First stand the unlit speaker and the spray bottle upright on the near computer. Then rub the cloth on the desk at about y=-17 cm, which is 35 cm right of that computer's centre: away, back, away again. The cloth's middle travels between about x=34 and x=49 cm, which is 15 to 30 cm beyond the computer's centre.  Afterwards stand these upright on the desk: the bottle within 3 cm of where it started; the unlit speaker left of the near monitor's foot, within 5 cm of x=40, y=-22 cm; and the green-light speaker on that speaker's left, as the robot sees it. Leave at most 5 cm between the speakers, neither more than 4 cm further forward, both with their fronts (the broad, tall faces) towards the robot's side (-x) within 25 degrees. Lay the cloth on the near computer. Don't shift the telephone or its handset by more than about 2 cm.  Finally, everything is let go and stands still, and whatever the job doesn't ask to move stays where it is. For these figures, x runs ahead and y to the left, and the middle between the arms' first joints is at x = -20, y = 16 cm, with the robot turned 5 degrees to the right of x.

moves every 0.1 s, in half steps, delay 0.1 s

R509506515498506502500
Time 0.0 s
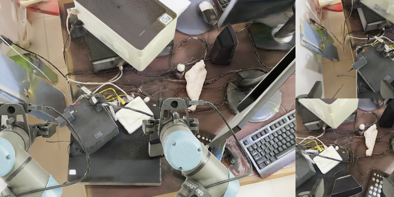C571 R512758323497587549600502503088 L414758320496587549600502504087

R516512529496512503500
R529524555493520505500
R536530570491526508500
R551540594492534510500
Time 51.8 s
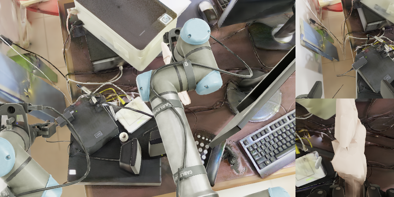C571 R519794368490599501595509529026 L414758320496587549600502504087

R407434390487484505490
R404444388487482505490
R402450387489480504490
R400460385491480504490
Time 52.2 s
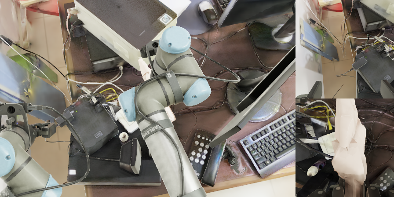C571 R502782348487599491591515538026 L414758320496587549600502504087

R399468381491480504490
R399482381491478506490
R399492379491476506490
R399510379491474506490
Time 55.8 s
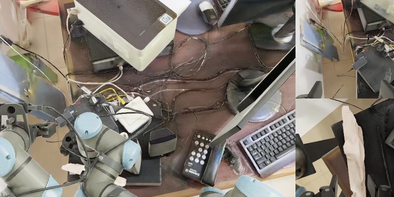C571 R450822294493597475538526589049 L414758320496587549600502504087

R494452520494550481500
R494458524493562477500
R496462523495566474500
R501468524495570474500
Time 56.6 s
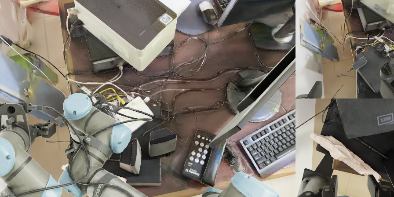C571 R450808302500596473594510534049 L414758320496587549600502504087

R509480525499570474500
R513482524499568474500
R515484524499568476500
R515484524499568476506
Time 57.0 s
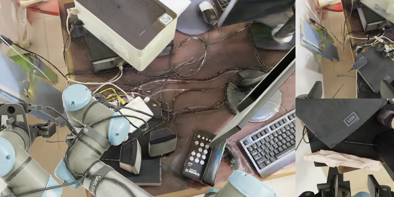C571 R451804306503596472599494490049 L414758320496587549600502504087

R515484524501570473506
R517486523501568473506
R517488523501568473500
R519490523501568473500
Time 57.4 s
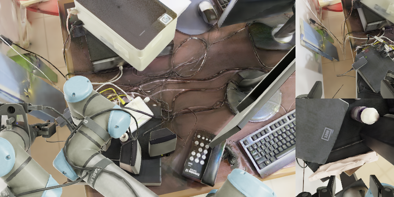C571 R454802311505595471584480449054 L414758320496587549600502504087

R519490523503570473500
R521492522503568473500
R523492522503568473500
R523494524502568471500
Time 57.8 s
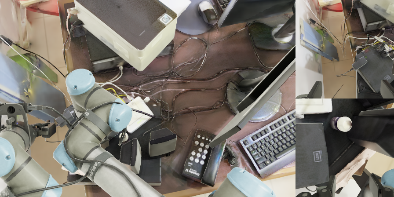C571 R458800315508595469550469419055 L414758320496587549600502504087

R523494524504568471500
R523496524504568471500
R525496522505568473500
R527498521507568472500
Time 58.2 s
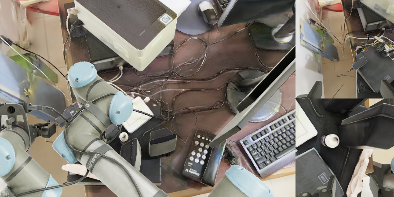C571 R462799319511594468505467406055 L414758320496587549600502504087

R527500521506566470500
R527502521506566470500
R527502521506566470500
R527504521508568470500
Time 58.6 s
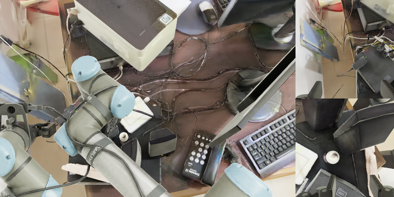C571 R466799323514593466460474412055 L414758320496587549600502504087

R527506521508566470500
R524510520509562472500
R524512518507556472500
R519516513506546476500
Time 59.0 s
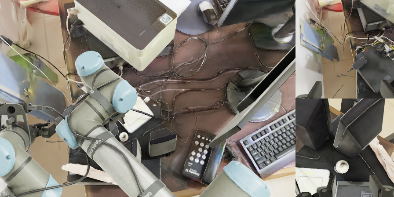C571 R471800326517592465425489435055 L414758320496587549600502504087

R518522509504536481500
R512534500502522489500
R511544496501512494500
R505532495
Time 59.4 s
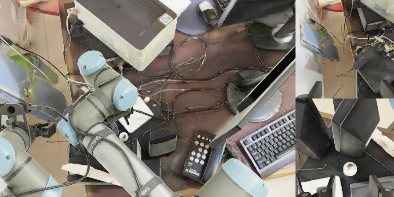C571 R474805328519591464412500452055 L414758320496587549600502504087

R504514497
hold
hold
R502520491
R505540485
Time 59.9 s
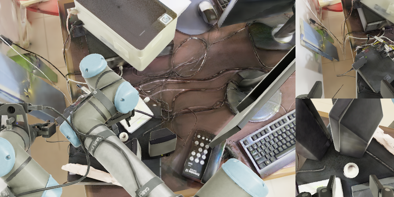C571 R474808327519591464412500453055 L414758320496587549600502504087

R508564480
R509572482
R509570484
R507562486
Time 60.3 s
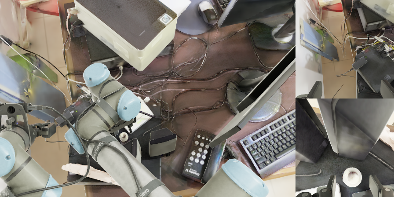C571 R475819324519591464412500453055 L414758320496587549600502504087

R504546489
R502534491
R501516496
R502508498
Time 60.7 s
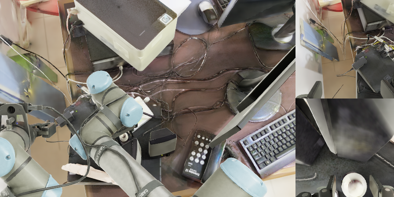C571 R476827322519591464412500453055 L414758320496587549600502504087

hold
hold
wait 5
R498498500500500500460
R498498500500500500460
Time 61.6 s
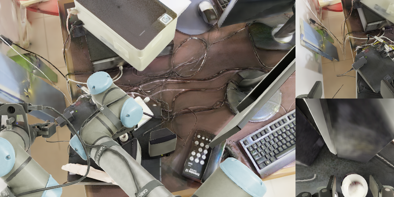C571 R476828322520591464412500453054 L414758320496587549600502504087

R500500500500500500460
R500500500500500500460
R500500500500500500466
R500500500500500500466
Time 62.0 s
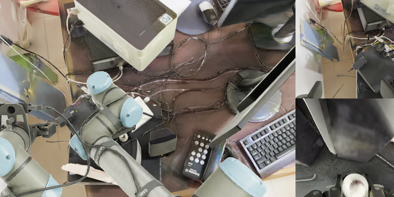C571 R476828322519591464412500453034 L414758320496587549600502504087

R500500500500500500466
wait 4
R500482500
R500464500
R503434505
R508416511500498500490
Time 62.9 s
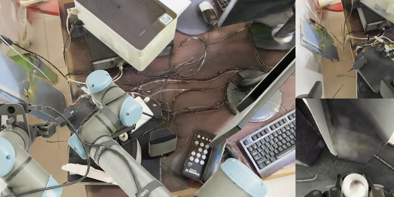C571 R476823322520591463412500453034 L414758320496587549600502504087

R529396531498488498490
R546388546495480497490
R567386568493468497490
R576390575491462496490
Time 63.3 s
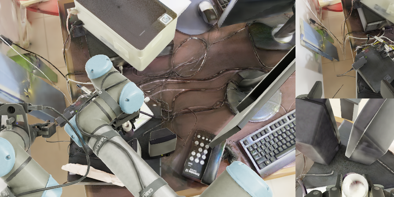C571 R482806328524590463416500446034 L414758320496587549600502504087

R589412586491450498490
R595430589492442500490
R594470593495434503490
R586494595497432505490
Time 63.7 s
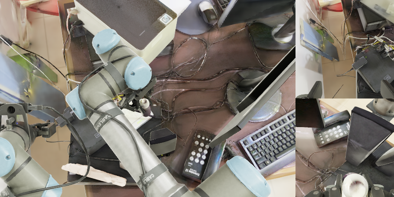C571 R498791343536588468437498422034 L414758320496587549600502504087

R578528597499432506490
R575542599501432506490
R571562602501432506490
R568570605501432506490
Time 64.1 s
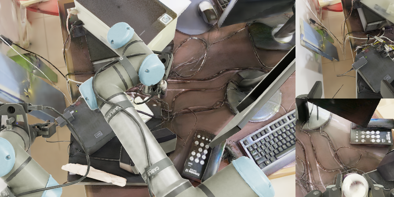C571 R512795361543589486476496403034 L414758320496587549600502504087

R566582605501432506490
R564588606501432506490
R561596604503432504490
R560602606503434504490
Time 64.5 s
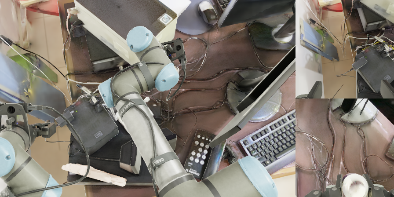C571 R524810381541591505520497402034 L414758320496587549600502504087

R557608601502436502490
R554612597502440502490
R541612575502450502490
R532608561502462502490
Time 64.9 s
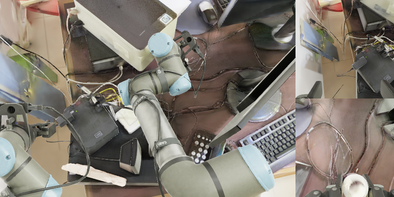C571 R534830399534591522556499417034 L414758320496587549600502504087

R516596531500480500490
R509584515500492500490
R502560500
R500542500
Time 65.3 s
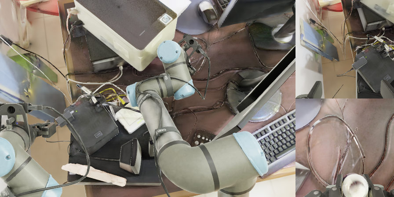C571 R537847405531591527566500425034 L414758320496587549600502504087

R500520500
R500508500
hold
hold
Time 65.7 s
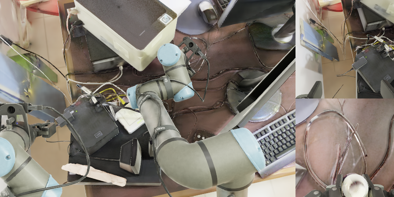C571 R537850405531591527566500425034 L414758320496587549600502504087

R500502500
R500504500
R500506500
R500506500
R500506500
R500506500
R500504500
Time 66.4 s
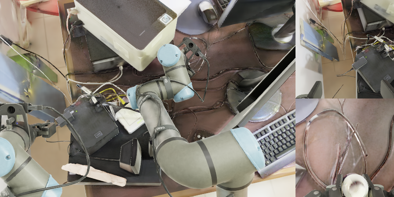C571 R537851405531591527566500425034 L414758320496587549600502504087

R500504500
R500506500
R500508500
R500508500
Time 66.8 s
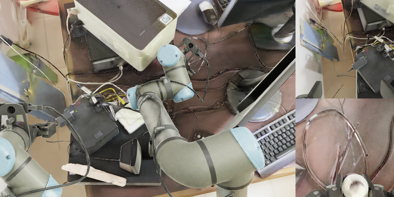C571 R537852405531591527566500425034 L414758320496587549600502504087

R500500500
hold
R500498500
R500496500
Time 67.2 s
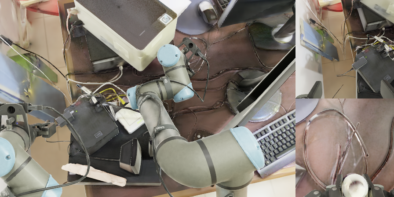C571 R537852405531591527566500425034 L414758320496587549600502504087

hold
hold
hold
R500496500502500500521
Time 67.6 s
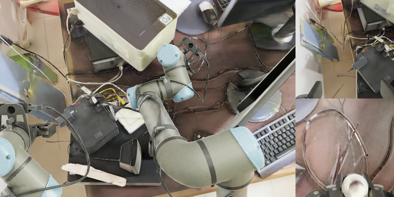C571 R537852405531591527566500425034 L414758320496587549600502504087

R498496500502500500521
R498496500502500500521
R498496500500500500516
R498496498
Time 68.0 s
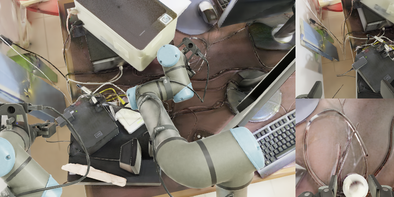C571 R537852405531591528566500425052 L414758320496587549600502504087

R498496498
R488480490
R480466480
R462438465
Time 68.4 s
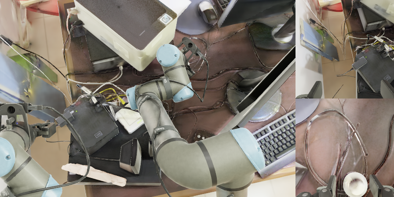C571 R536849404531591528566500425054 L414758320496587549600502504087

R453424456
R449406437498492498500
R452400422493482497500
R459400396485462495534
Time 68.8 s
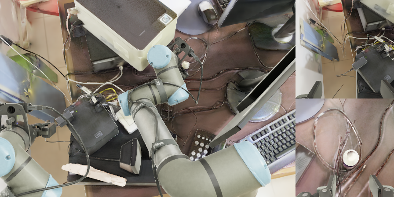C571 R528835395530591527568499427054 L414758320496587549600502504087

R464406383478448494534
R462414381476436491533
R456418391475434489522
R448424402475434489510
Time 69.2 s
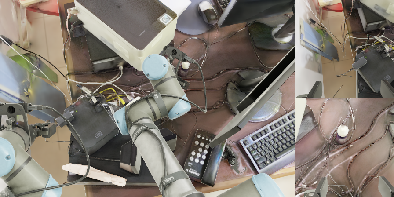C571 R521818375526593525588488454083 L414758320496587549600502504087

R445428407473434489500
R440430412474434491500
R438430414474434491500
R437432417476434491500
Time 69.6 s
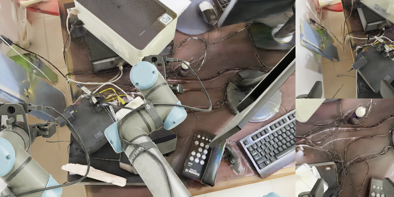C571 R510804358523595519597477496087 L414758320496587549600502504087

R435436419476432493500
R433438420476432493500
R435440419476434494500
R433444420476434494500
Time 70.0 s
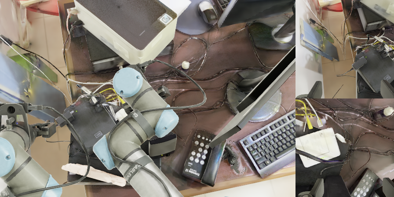C571 R499792343521597514588475540087 L414758320496587549600502504087

R435446419477432496500
R435452417477432496500
R436454415477432496500
R436462415479432498500
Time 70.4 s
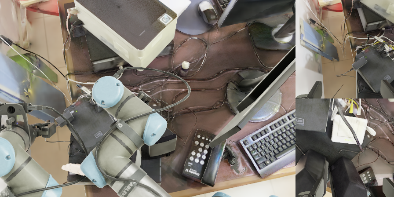C571 R487783328519598507562482576087 L414758320496587549600502504087

R439464416479432498500
R446476423482440500500
R451482430482446500500
R464500444486458501500
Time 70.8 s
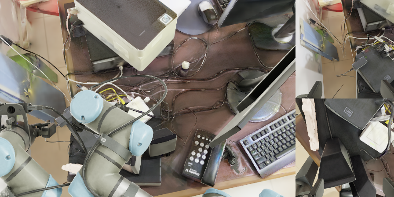C571 R476777313518598502526493596087 L414758320496587549600502504087

R475508454490466502500
R491528473494480501500
R497540486496488501500
R501532496
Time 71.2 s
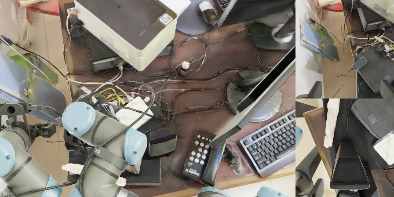C571 R472779306517599500507499600087 L414758320496587549600502504087

R502516498
R500502500
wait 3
R502520502
R508540500500502500500
